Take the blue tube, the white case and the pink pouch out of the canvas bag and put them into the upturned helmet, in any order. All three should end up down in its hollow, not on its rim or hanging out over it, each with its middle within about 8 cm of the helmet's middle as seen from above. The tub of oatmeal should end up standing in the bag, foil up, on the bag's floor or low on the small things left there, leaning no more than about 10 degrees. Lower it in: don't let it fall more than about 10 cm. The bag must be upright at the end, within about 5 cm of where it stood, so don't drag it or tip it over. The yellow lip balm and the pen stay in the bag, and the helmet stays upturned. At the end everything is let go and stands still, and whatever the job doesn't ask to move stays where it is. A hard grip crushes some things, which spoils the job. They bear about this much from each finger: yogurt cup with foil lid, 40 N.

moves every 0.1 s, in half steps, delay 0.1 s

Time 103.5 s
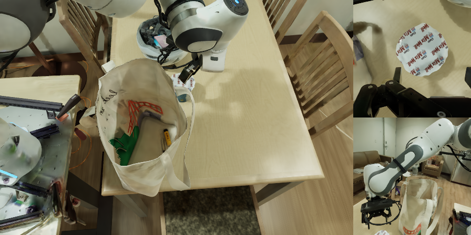C562 R509678384475595517566504575088e436549328

R524534488506496497500
R523530490507496495500
R524528492507496495500
R523526494507496495500
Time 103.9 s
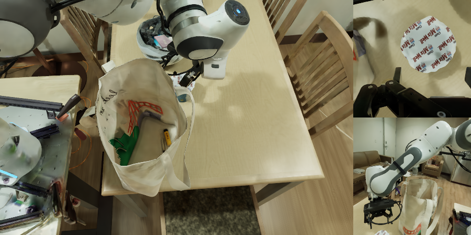C562 R510681381475595517565504576088e437550327

R522526493505496494500
R522528493505496494500
R521526495505496494500
R521522498505496494500
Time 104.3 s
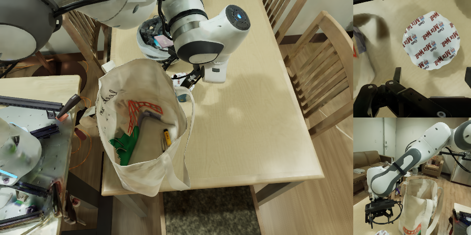C562 R510682380474595517565504576088e438551327

R521518499505496494500
R520516501505498494500
R521514504505498494500
R521514504505498494500
R518514505505496494500
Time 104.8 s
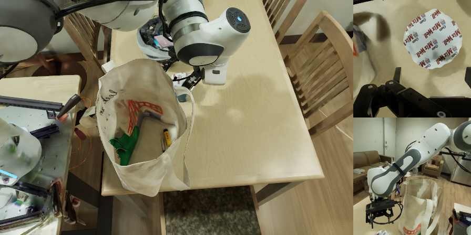C562 R511683379475595518565503576088e438551326

R516514504505498496500
R512510504
R507504504
R504500505
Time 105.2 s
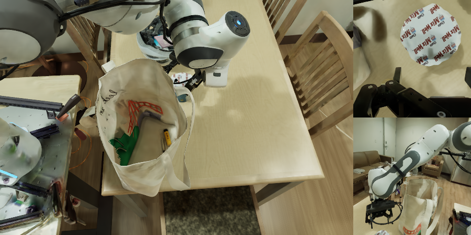C562 R512685379477595519564500577088e439552326

R504496505
R504496505
R503498504
hold
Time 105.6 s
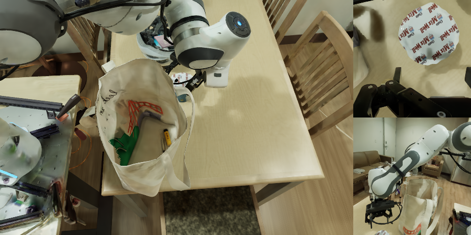C562 R513685379477595520564500576088e439552326

hold
R496500503
hold
hold
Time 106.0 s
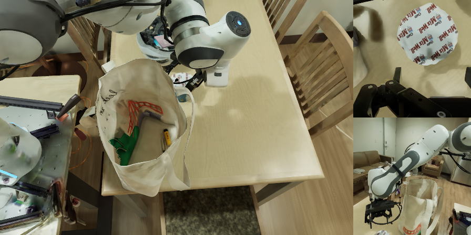C562 R513685380477595520564500577088e439552327

hold
hold
hold
hold
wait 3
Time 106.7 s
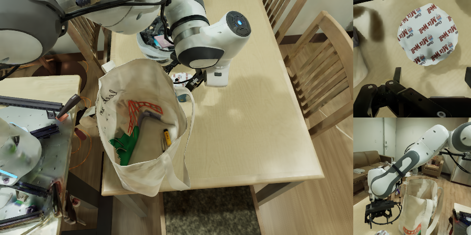C562 R512685380477595519564500577088e439553327

R498520504
R495540509
R490566515
R488582519
R495572518
